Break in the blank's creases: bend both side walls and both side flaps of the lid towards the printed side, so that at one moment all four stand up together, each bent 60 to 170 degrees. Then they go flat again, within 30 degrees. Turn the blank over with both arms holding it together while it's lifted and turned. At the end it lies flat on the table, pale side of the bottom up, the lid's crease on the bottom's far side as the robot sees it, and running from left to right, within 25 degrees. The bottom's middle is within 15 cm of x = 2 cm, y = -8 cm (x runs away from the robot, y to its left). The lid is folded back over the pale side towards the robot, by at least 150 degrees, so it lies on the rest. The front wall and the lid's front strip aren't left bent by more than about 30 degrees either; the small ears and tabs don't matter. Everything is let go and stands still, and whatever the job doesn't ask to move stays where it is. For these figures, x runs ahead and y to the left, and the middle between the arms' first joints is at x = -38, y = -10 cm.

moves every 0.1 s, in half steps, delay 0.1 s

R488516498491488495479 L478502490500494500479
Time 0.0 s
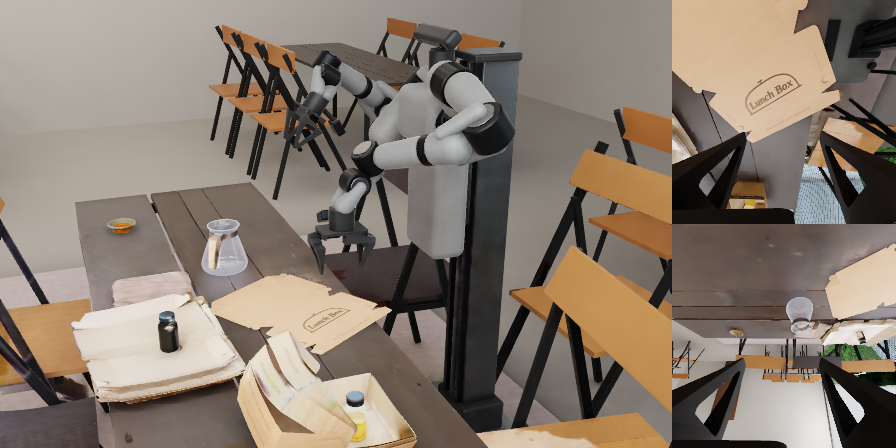C519 R473627760446582482533501406090e541620827 L505673655498600499593502535089e574586623

R477532492482474491479 L456504480501490498479
R471536492479472488489 L442506477503488499489
R472526490479472488500 L448508485505486498500
R475526487479472488500 L450512486505486498500
R478524485479472488500 L448514485503486497500e455520507
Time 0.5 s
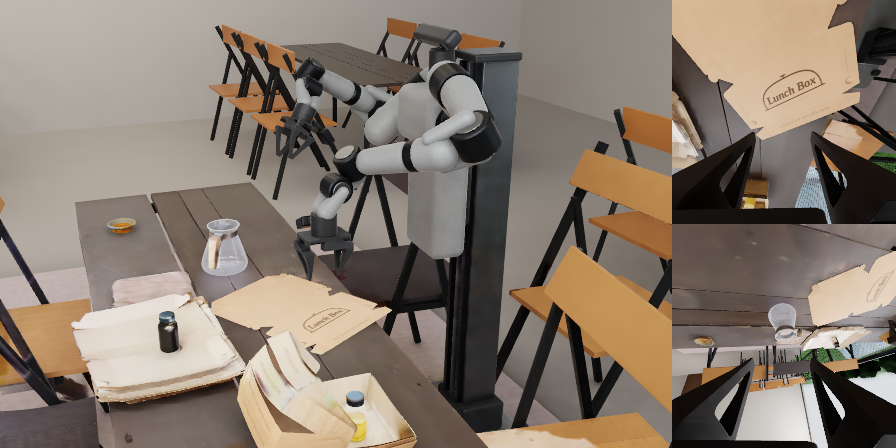C519 R468638757463583458555483418068e536624825 L493675648499600499589502546067e567590623

R482522480480472486500 L447518487503484497500e452522508
R483520477480474484500 L445516486503484499500
R485518471481476482500 L443516488504482501500
R490516464480476480500 L447522487504480499500
R501518458483476477500 L458536493506480496500
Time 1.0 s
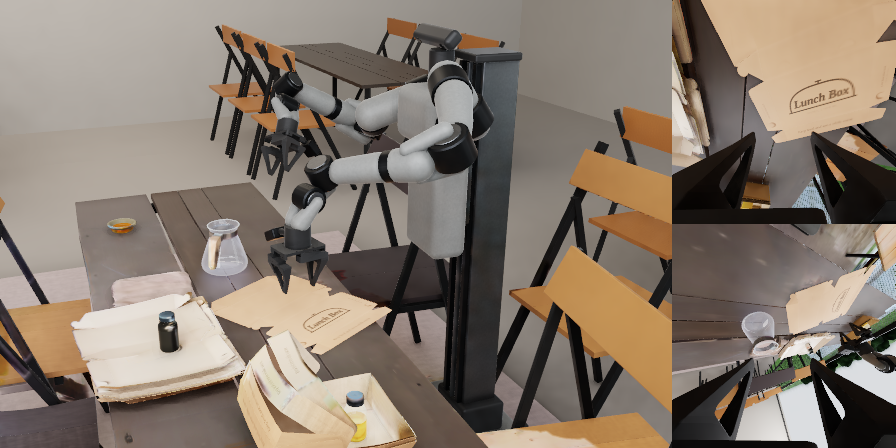C519 R465647750493578438567458439068e524627821 L479680640501600500579500562067e556598626

R509522452486476474500 L461540496506478496500
R520518446491482473500e459444506 L465542498505478498500
R523514442495486473500e458414516 L472546500505480498500
R521512461501490479500 L482536504503486497500
R520510463504496482500 L487534506503486499500
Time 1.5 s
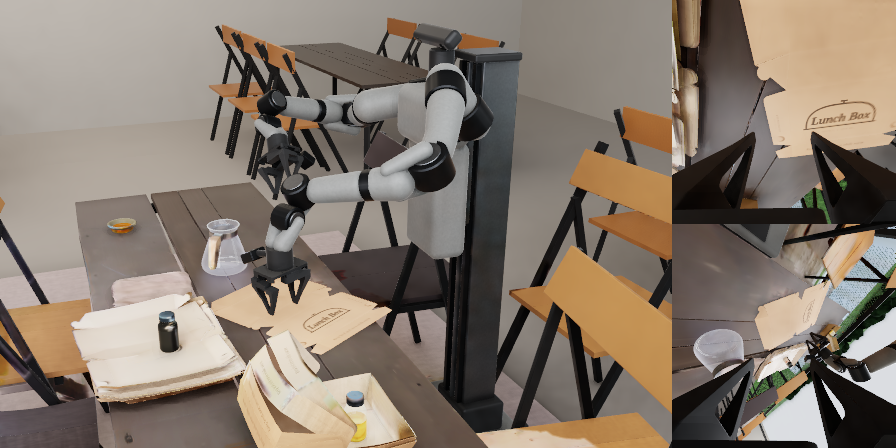C519 R471653738518574435564441451068e515619820 L474690638504600503568495573067e548607629

R524506451505500481500 L485534505502484501500
R532508448508500479500 L490540503502484501500
R523502449510506484500e468454482 L497528508503492499500
R525500443510510484500 L497510509
R531500443510508484500 L493498506
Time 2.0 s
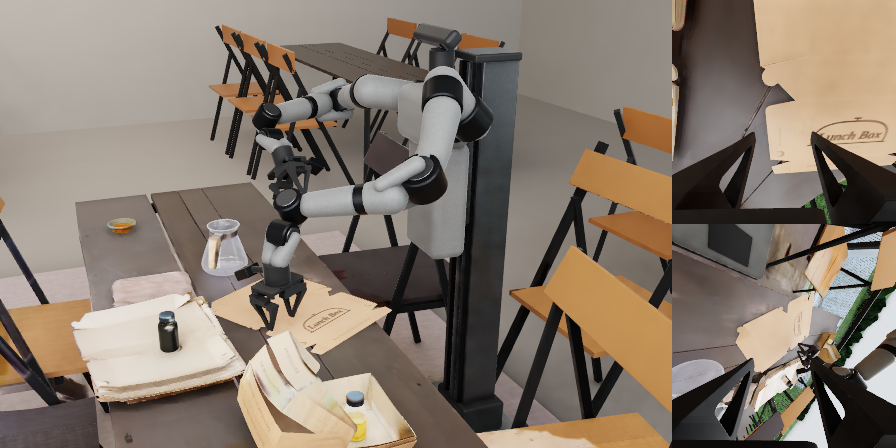C519 R482656723532573440549433444068e507608817 L472696638504600504561494579067e546613631

R529504443513512488500 L495498507
R532506441515516488500 L496498505
R533506450513514488500 L496498505
R536506449515516488500 L496498505
R540512444517520487500 L497498503
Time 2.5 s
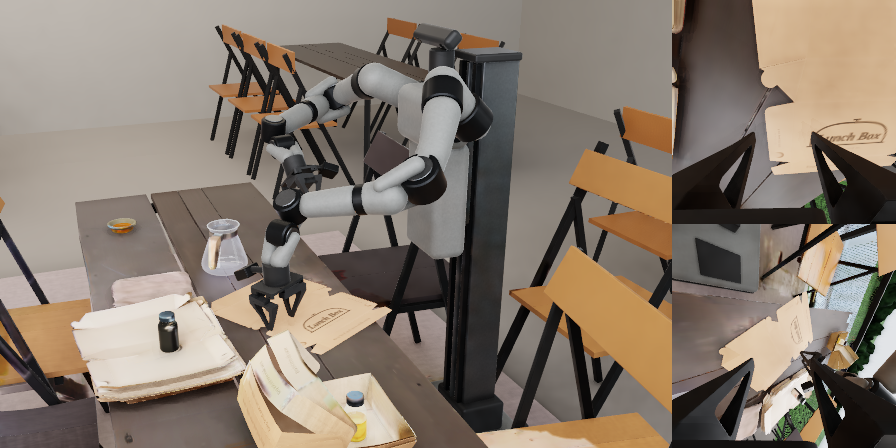C519 R490660710532578446532437429068e503608813 L472696638504600504561494579067e545613631

R535506457512512491500
R532510460515516493500
R534518453522524491500
R549520448521524490500
R539522451520526492500
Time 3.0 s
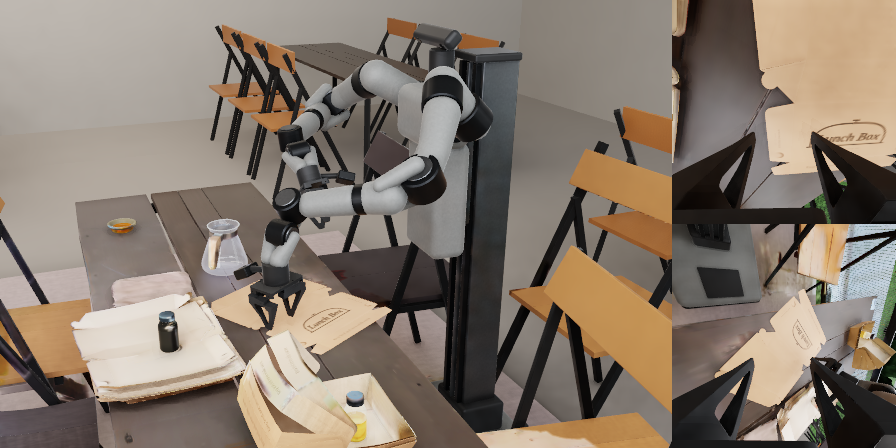C519 R498664700529583453514448416068e502612808 L472696638504600505561494579067e545613631

R532526459521528495500
R531530462522528497500
R530530464522528499500
R528530465520528499500e484524456
R522532470520530499500e481518453
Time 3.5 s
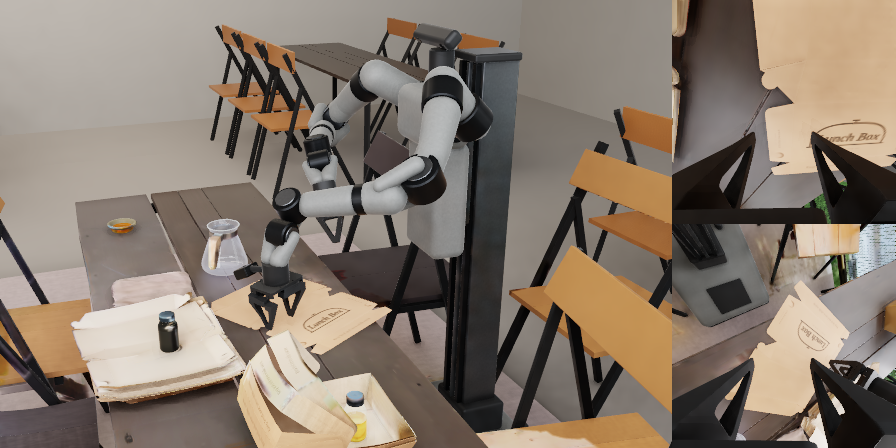C519 R506673690520592465487467407068e499623799 L472696638504600505561494579067e545613631

R507534475520530503500
R499538478521532506500
R511542481522528504500
R505542481519528505500
R500542483519530507500e482508432
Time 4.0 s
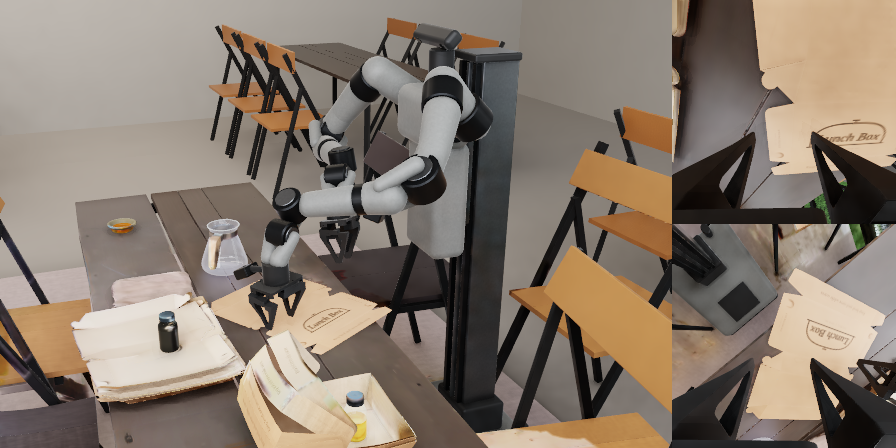C519 R507683685508597479461483409068e496629786 L472696638504600505561494579067e545613631

R500542487519528507500e480498433 Le496490501
R496532488516522508500 Le496490501
R491524488512520507500
R499516496507510505500
R500516500505506504500
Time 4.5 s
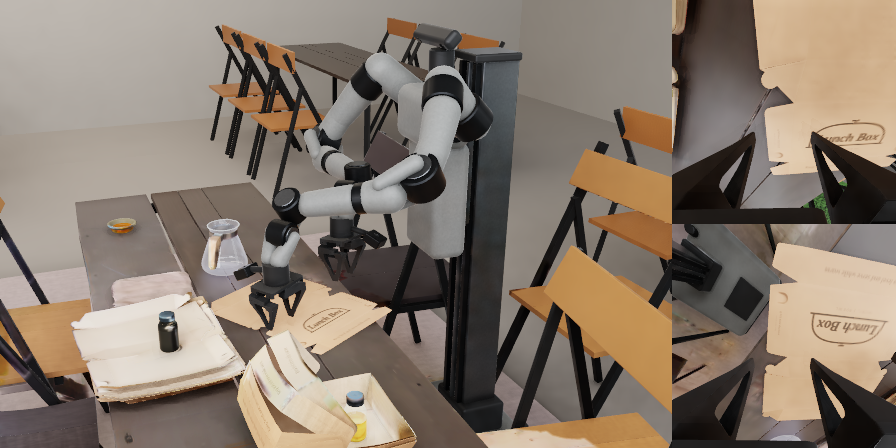C519 R507689683501599488448490415068e494630774 L472696638504600505560494580067e545612631

R495518502508510503500e490484475
R495520502508510503500e487482472
R494512498505508504500
R494512498505508504500
R496516501505506504500
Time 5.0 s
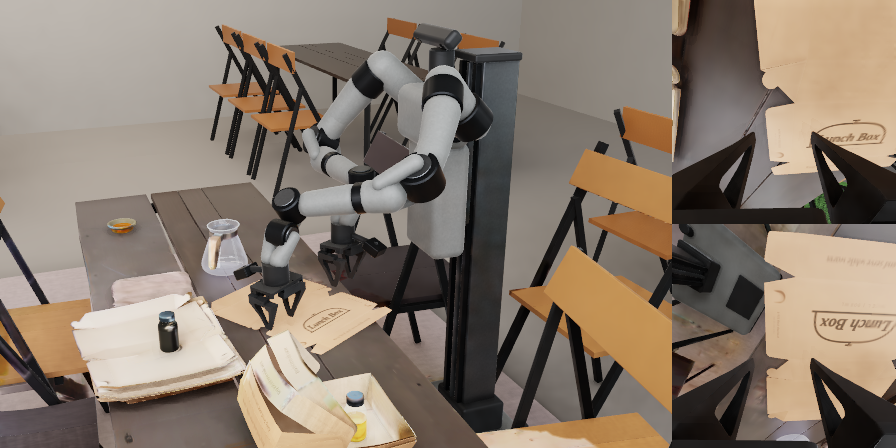C519 R506692682499600492442493419068e493629769 L472696638504600505560494580067e545612631

R497516501505506504500
R497512503506506502500e494488481
R499508504e494486487
R496502501
R496502501
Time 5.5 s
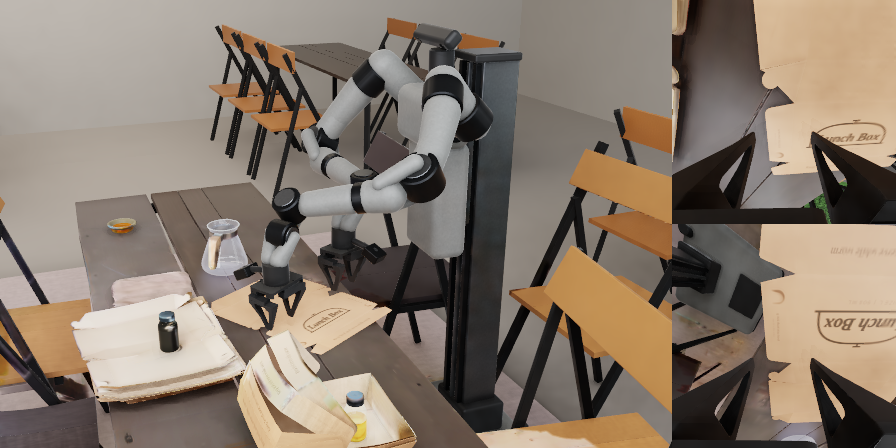C519 R506694682499600496439496421068e492628766 L472696638504600505560494580067e545612631

R495504502
R495504502
R497504503
hold
hold
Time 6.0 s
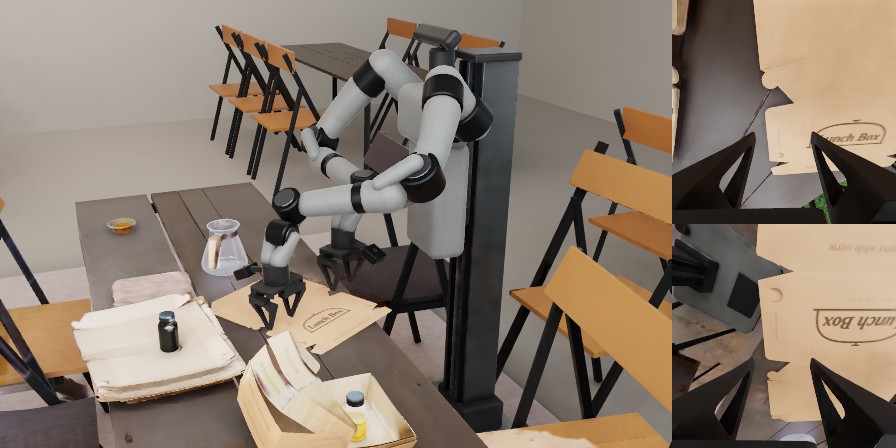C519 R506695682498600496439495421068e492628766 L472696638504600505560494580067e545612631

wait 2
R497514503 L497512501
R495522502499502502500 L497524501
R497526503 L499526504
R502516501 L501518503
R503512499 L502516501
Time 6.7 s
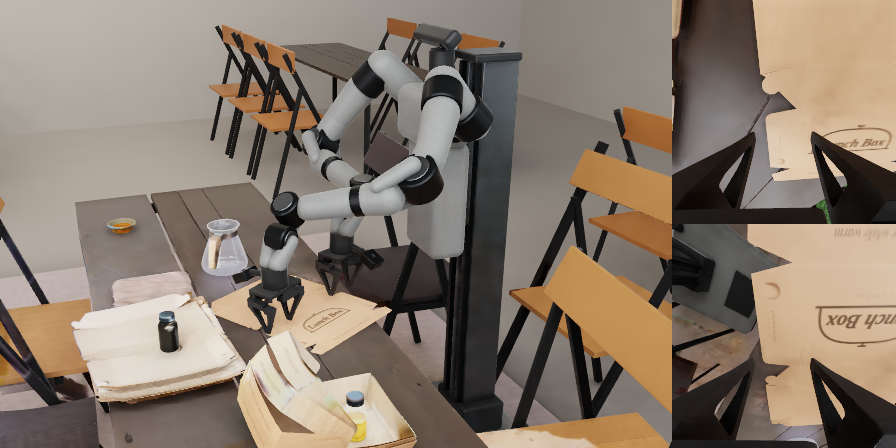C519 R505698683497600496438494422068e493629766 L471699639504600505560494579067e544613632

R501512496 L499516497
R501510498 L503514499
R501506498 L501510498
R501504496 L499508497
R501506496 L499510497
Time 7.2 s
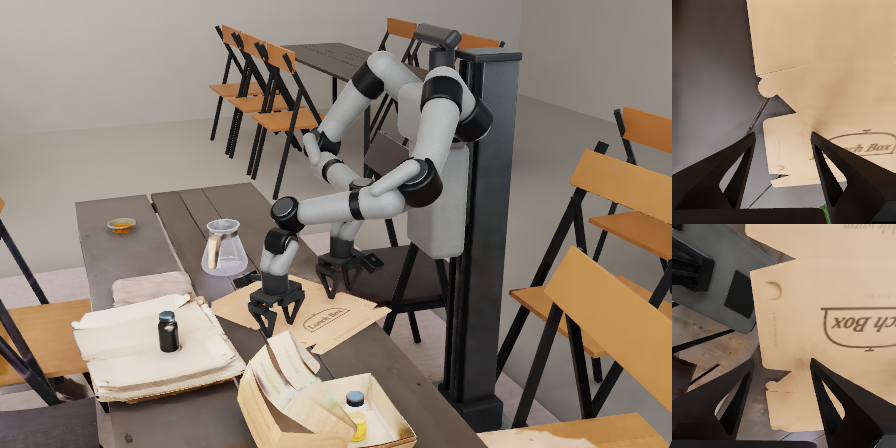C519 R505701683497600496438495422068e494630766 L471702639504600504561494579067e544615633

R501508496 L500510500
R501508498 L501508498
R501506498 L501508498
R501504496 L501510498
R501504496 L501510498
